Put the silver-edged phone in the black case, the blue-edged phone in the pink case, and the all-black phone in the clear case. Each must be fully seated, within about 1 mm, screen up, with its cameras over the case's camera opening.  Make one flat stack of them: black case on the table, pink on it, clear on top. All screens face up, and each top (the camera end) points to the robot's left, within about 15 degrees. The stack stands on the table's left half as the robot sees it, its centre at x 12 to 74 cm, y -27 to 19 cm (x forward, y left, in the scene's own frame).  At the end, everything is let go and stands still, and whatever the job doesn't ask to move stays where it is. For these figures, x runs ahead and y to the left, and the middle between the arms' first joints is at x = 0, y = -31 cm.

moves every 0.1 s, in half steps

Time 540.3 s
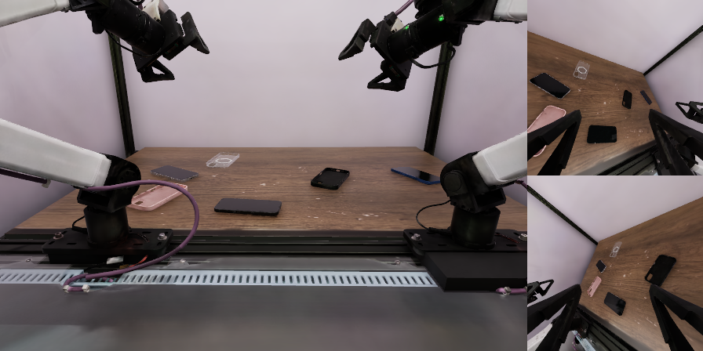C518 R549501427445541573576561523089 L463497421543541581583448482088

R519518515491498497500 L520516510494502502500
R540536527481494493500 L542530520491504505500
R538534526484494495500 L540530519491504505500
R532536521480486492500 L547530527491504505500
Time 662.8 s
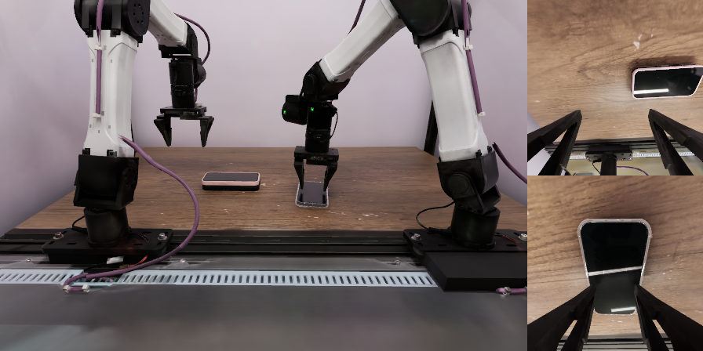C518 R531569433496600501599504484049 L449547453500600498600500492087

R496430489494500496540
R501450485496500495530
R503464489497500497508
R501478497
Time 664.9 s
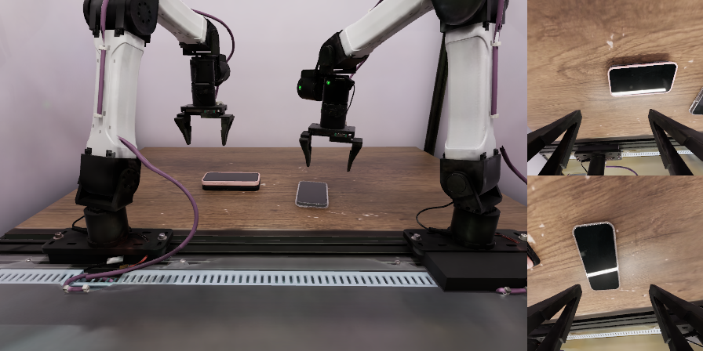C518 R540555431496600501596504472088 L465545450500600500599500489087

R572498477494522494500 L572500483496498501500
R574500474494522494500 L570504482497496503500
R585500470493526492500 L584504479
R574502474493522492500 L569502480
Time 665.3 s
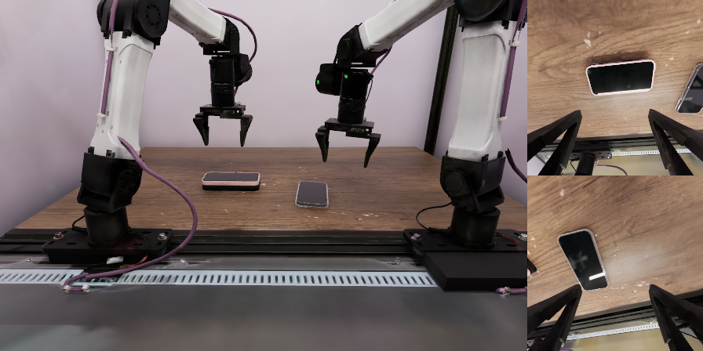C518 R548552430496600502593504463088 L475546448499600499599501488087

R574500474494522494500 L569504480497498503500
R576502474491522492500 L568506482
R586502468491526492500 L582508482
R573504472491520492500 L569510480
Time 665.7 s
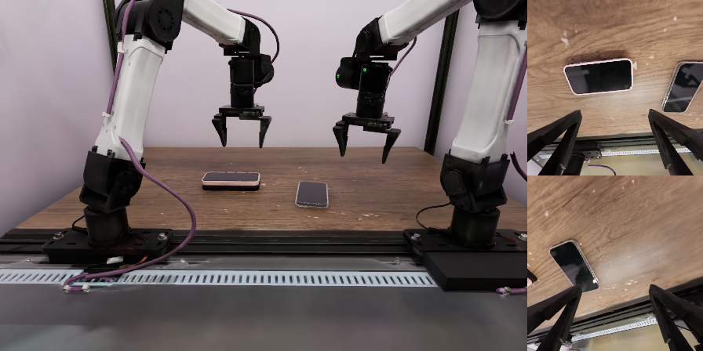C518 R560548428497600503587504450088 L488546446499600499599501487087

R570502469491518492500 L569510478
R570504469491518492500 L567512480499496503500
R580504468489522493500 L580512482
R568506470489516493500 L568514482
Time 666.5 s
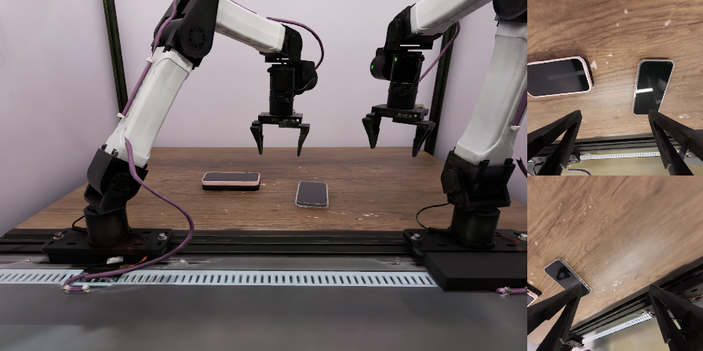C518 R575544426498600503576504435088 L512550441499600499599501486087

R527516479490502495500 L562522476
R515520481490498495500 L554520478497498503500
R511522482490496495500 L560518483
R510522484490496495500 L555522480
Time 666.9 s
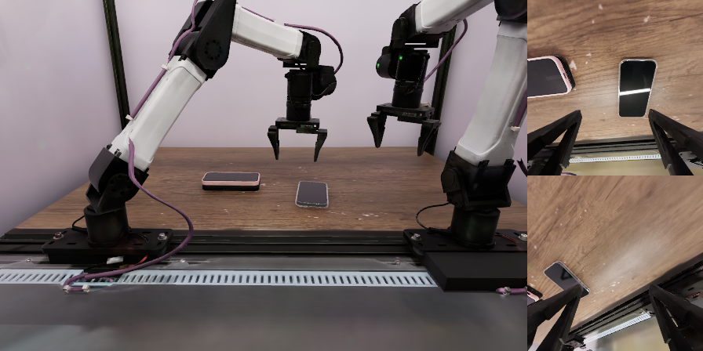C518 R576543425498600503575503433088 L520553440499600500599501486087

R510522484490496495500 L542518480
R508520485492498496500 L530516482497500505500
R507516489493498498500 L523512486
R503510495 L519510488
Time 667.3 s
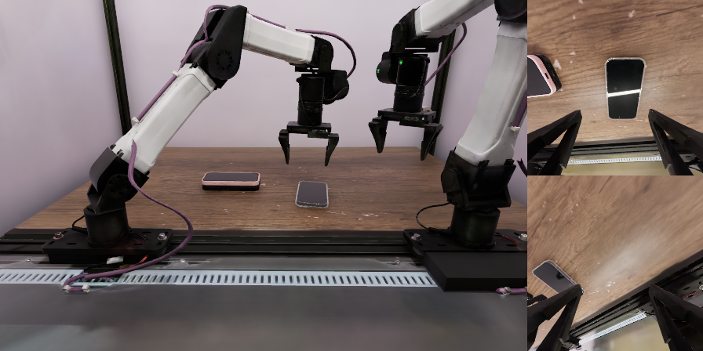C518 R577545423500600499576500435088 L527555438498600499599502485087

R501504502 L517510486
L515510487
L515510489
L517512488
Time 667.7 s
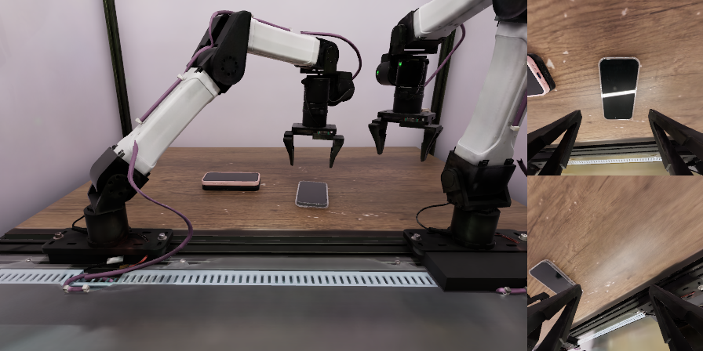C518 R577546423500600498576499435088 L529556438498600499599502485087

L513510489
L505510488
L501506489
L499504492
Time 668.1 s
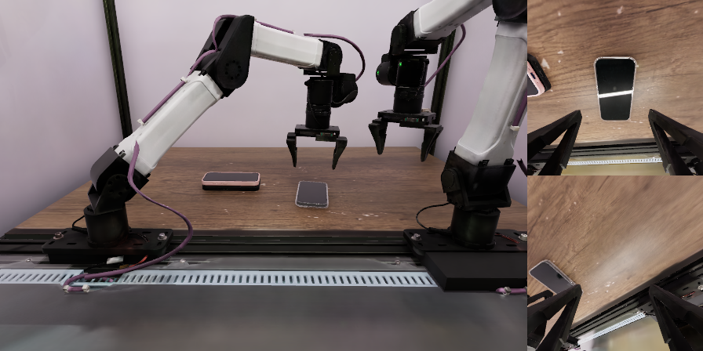C518 R577546423500600498576499435088 L531557437498600499599502486087

L499504492
L499504492
L500504494
L501504496
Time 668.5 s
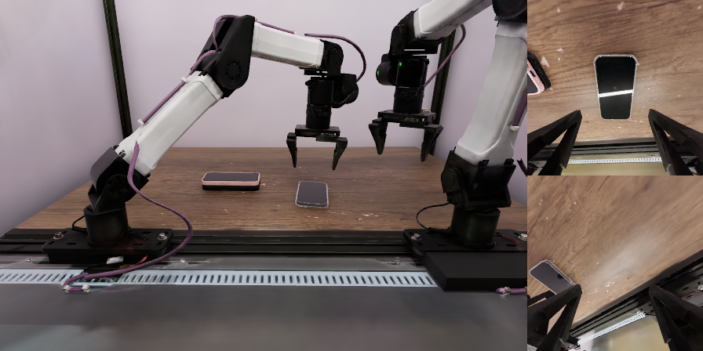C518 R577546423500600498576499435088 L531557436497600498599503485087

hold
hold
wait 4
L501522508
L500542515
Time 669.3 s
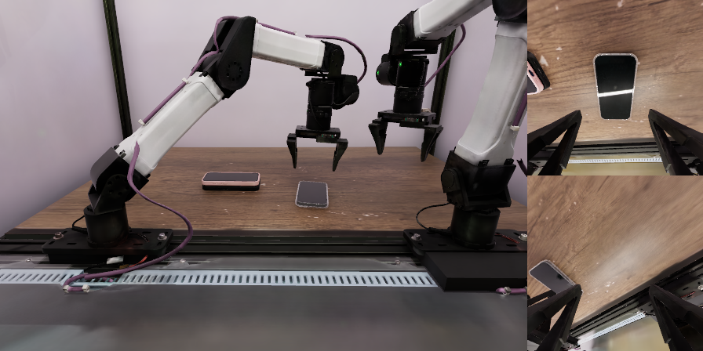C518 R577546423500600498576499435088 L531557436497600498599503485087

L501546516
L498560513499502503500
L499558511
L499554509
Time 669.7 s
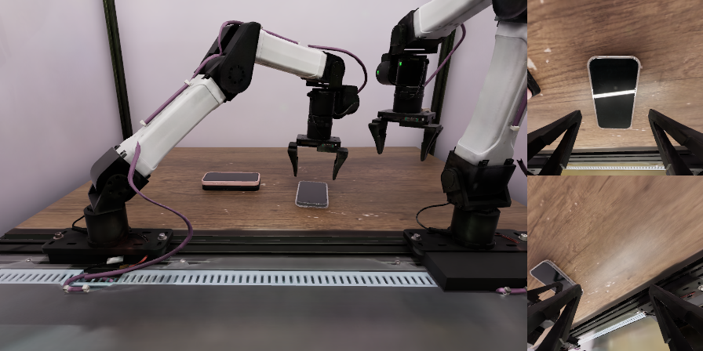C518 R577546423500600498576499435088 L531564437496600498599504485087

L498542507
L496530508
L496520508
L496516506
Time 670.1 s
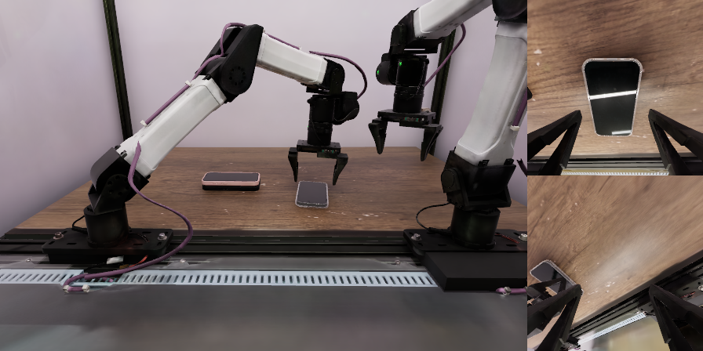C518 R577546423500600499576499435088 L532566437496600498599504485087

L495514504
L493522504
L492528502
L492530502
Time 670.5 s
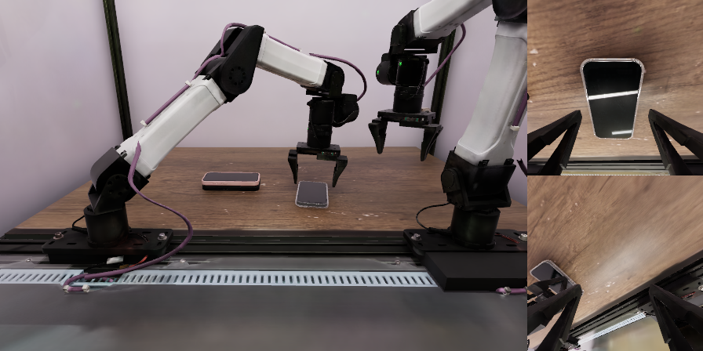C518 R577546423500600499576499435088 L531568437496600498599504485087

L495528504
L497528505
L497528505
L496524506
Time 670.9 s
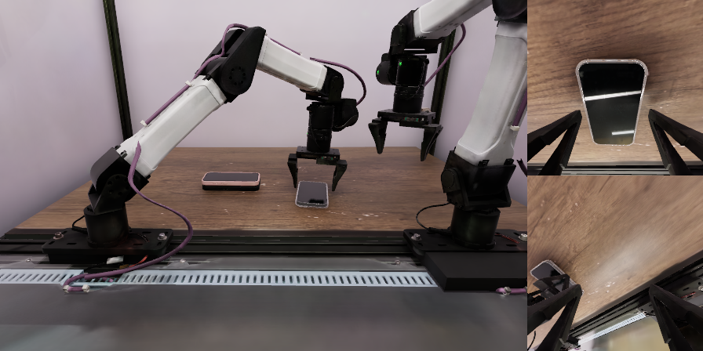C518 R577546423500600499576499435088 L532570437496600498599504485087

L495520504
L495514504
L495512504
L494510502
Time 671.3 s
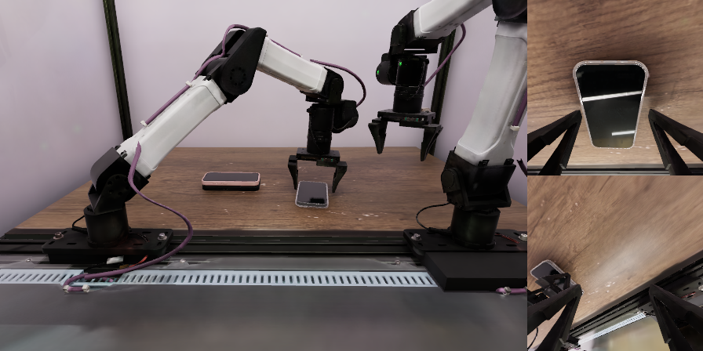C518 R577546423500600499576499435088 L532572437496600498599504485087

L492510502
L492510502
L495506504
L497502505
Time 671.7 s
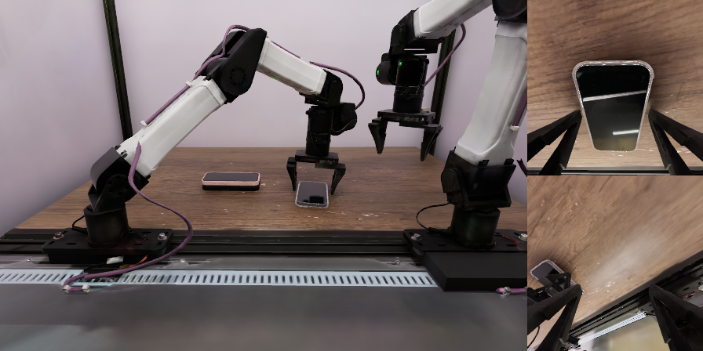C518 R577546423500600499576499435088 L531573437495600498599504484087

hold
hold
hold
hold
L502498499501500497474
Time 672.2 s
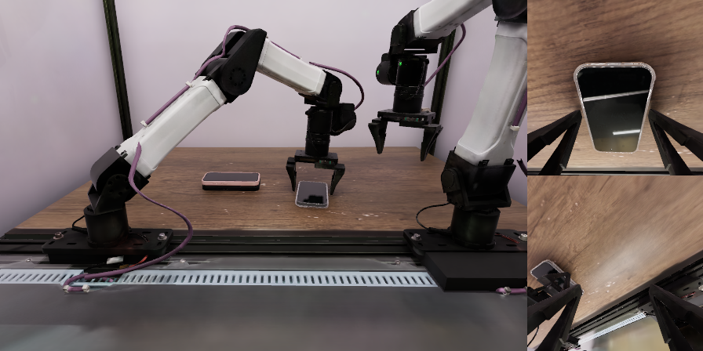C518 R577546423500600499576499435088 L531573438495600498599504484083

L502498499501500497474
L502498499502500499482
L501498497500500500487
L501498497500500500487
L501498497500500500487
L501482497
L499466498
L500430500
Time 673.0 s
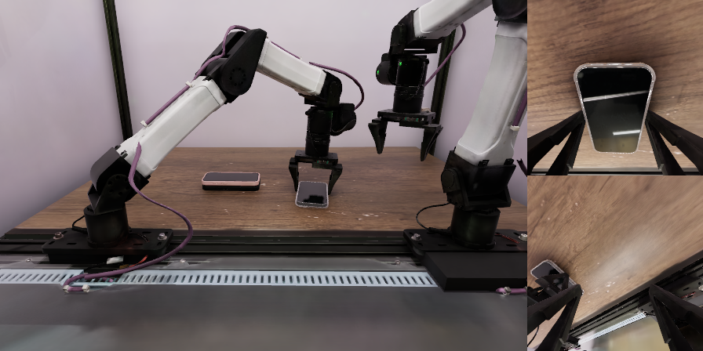C518 R577546423500600499576499435088 L531573438496600498599504484075

L501396502
L485384505501516497490
L460396507500530500490
L430434504497544505490
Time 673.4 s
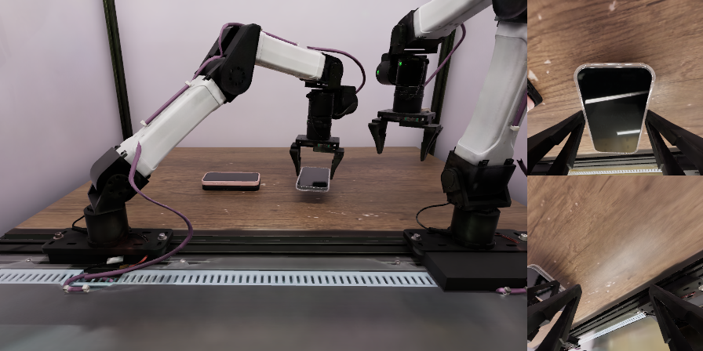C518 R577546423500600499576499435088 L530564439496600498597504477075

L420440511499552503490
L423440516501558497490
L438440524505562490490
L447446525506564487490
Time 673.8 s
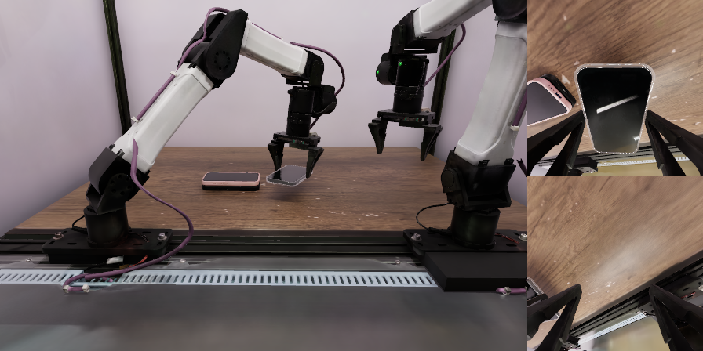C518 R577546423500600499576499435088 L518562440491599495591506458075

L447452525506566487490
L448456527506566487490
L446456528507566489490
L447456530507566489490
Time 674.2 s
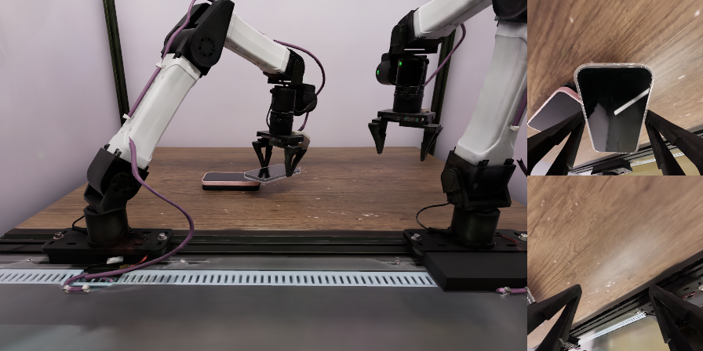C518 R577546423500600499576499435088 L507562443492600495573503432075

L446456528507566489490
L446456528507566489490
L445458526507566489490
L445458526507566489490
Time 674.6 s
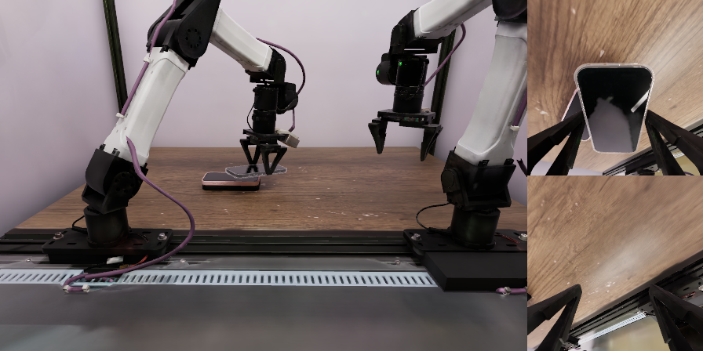C518 R577546423500600499576499435088 L497561446493600496551500414075

L445460526508568491490
L445462526508568491490
L445462526508568491490
L466462519508550491490
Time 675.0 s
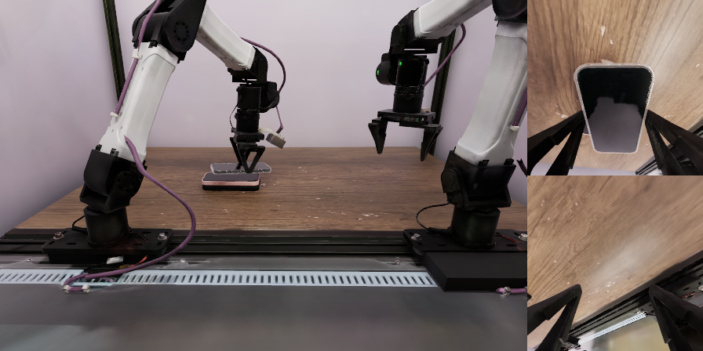C518 R577546423500600499576499435088 L487561449493600497525499403075

L470464518508548491490
L474464517508544491490
L473468513508542493490
L478474511508532493490
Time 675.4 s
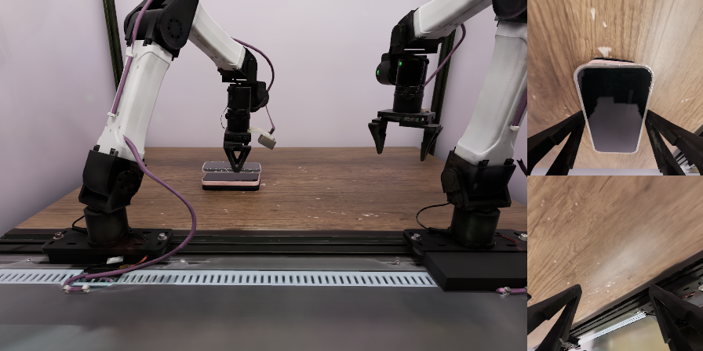C518 R577546423500600499576499435088 L481561451494600498507498400075

L489478510508522493490
L499482509508516493490
L503484510508510493490
L503486510508508493490
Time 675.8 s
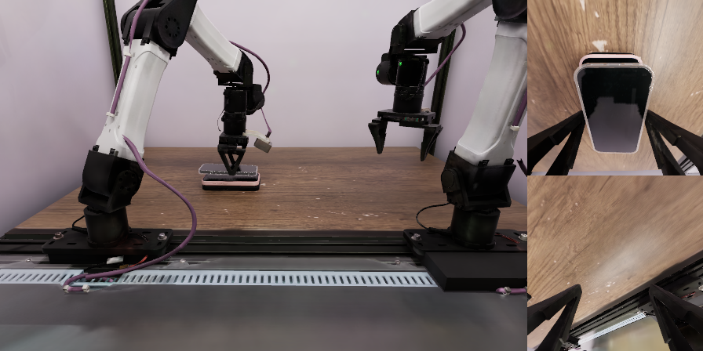C518 R577546423500600499576499435088 L480563451494600498499498400075

L501486510506506494490
L501486510506504494490
L503480510506502494490
L502480508506502494490
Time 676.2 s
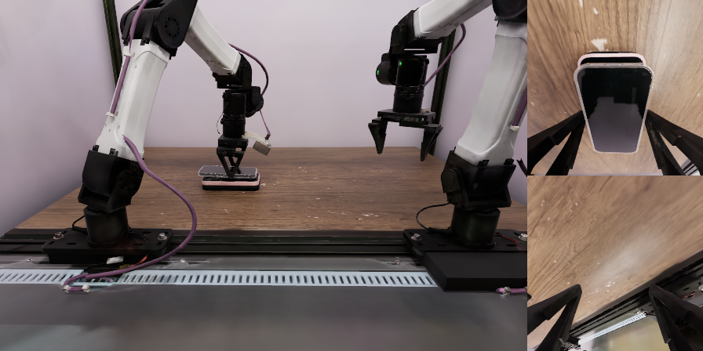C518 R577546423500600499576499435088 L479565452495600499497499400075

L504476507504502494490
L504476505504500494490
L504474505504500494490
L504474505504500494490
L504474505504500494490
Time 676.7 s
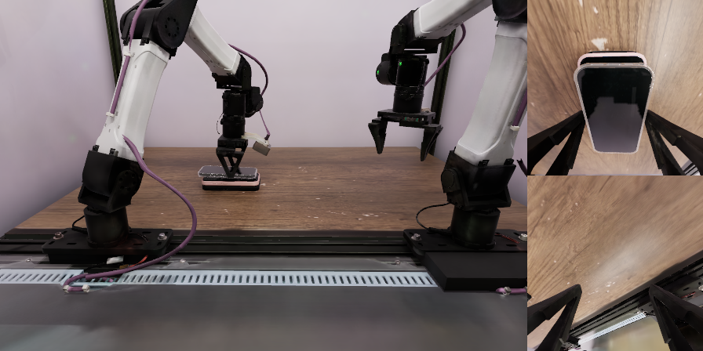C518 R577546423500600499576499435088 L479565452495600500497500400075

L506476504504500494490
L505480503
L506488500
L504496501
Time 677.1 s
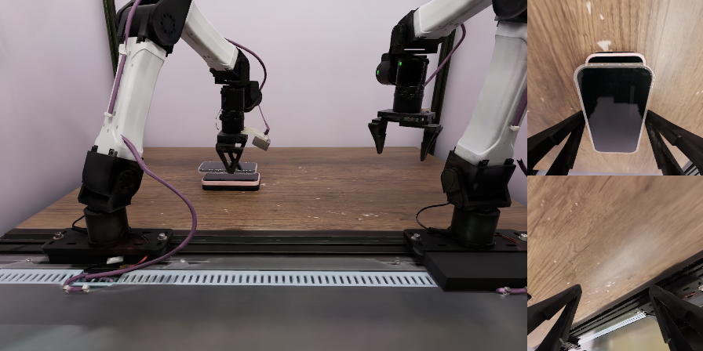C518 R577546423500600499576499435088 L479562452497600502497502400075

L504500501
L504500501
L503500503
hold
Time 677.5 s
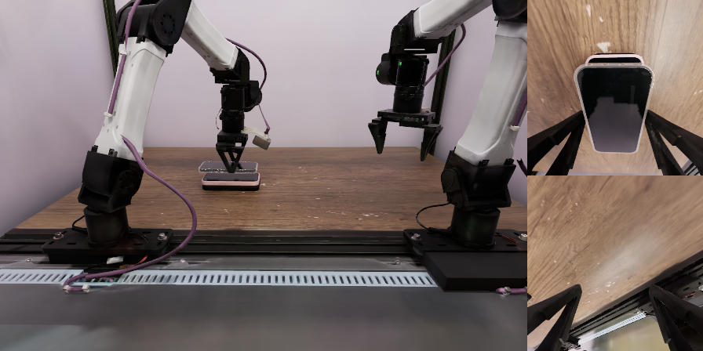C518 R577546423500600499576499435088 L480562452497600502497502400075

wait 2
L500504500
L500504500
L500504500
L500504500
L504510499
L510516497
L511520496499498503490
L514524498
L511530496
L510534497
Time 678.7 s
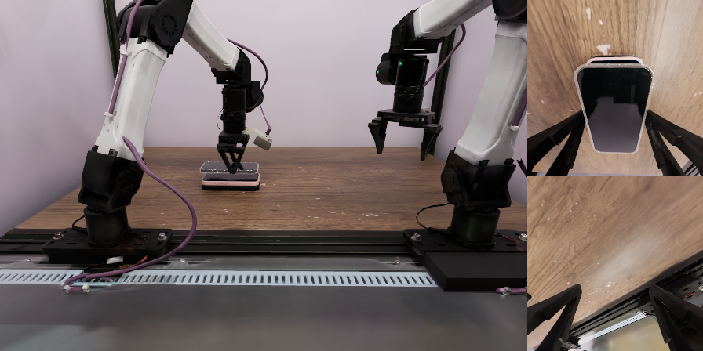C518 R577546423500600499576499435088 L481562452497600502497502400075

L508532498
L504528499
L503526495
L502526493
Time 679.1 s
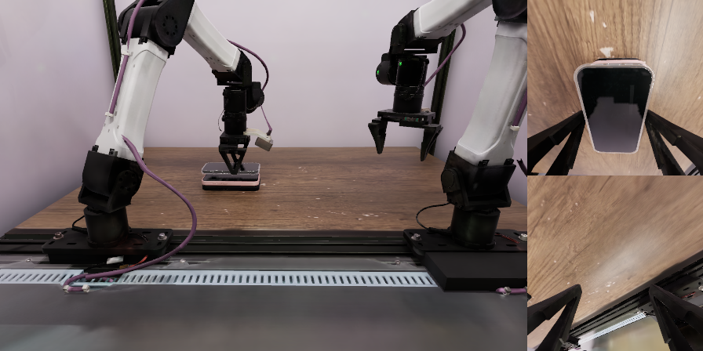C518 R577546423500600499576499435088 L481563453498600503497503400075

L501526491
L501526491
L499524492
L498518492
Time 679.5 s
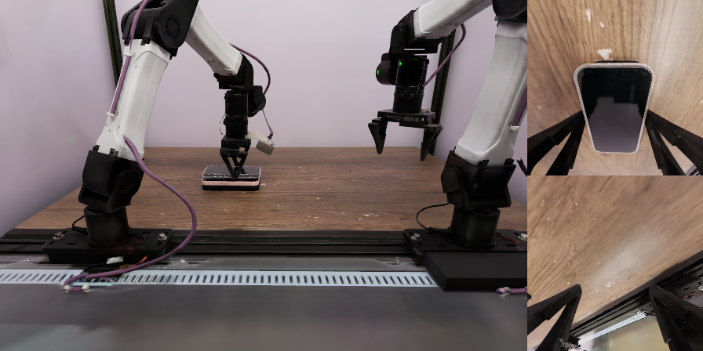C518 R577546423500600499576499435088 L482565452497600501498501400075

L496508495
L496502499
L495500497
L496500499
L495500497
L495500497
L497500497
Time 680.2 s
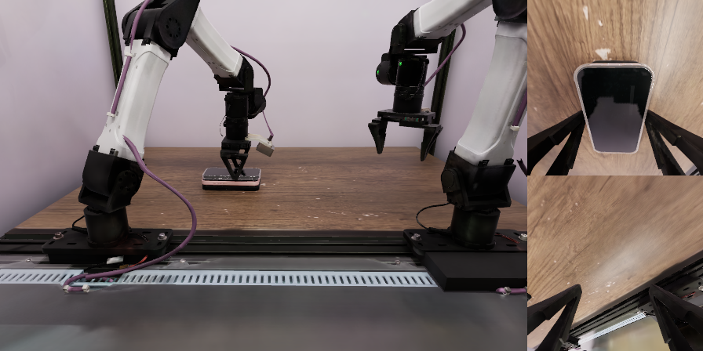C518 R577546423500600499576499435088 L482566452497600501498501400075

hold
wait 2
L497498499500500500514
L498498501500500500514
L497498499500500500512
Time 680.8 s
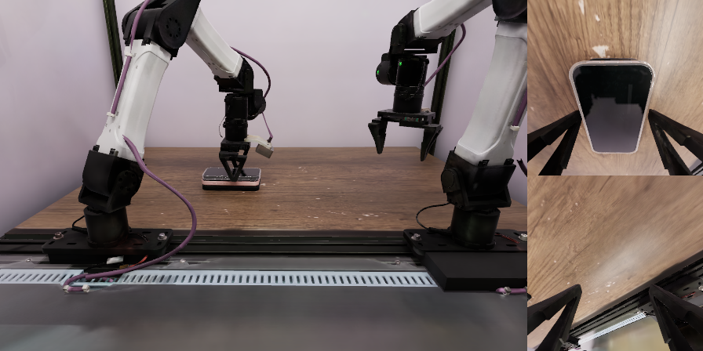C518 R577546423500600499576499435088 L481567452496600501498501400087

L503494503
L504494505
L504494505
L504484505
L504472505
L504458505
L504446507
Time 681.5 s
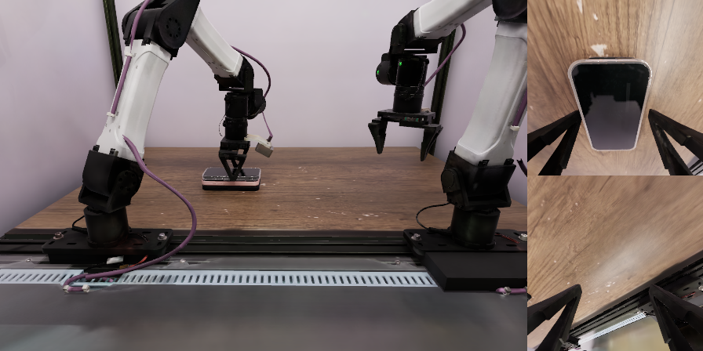C518 R577546423500600499576499435088 L481565451495600500498500400087

L504424507
L503408503
L495408504
L484416501
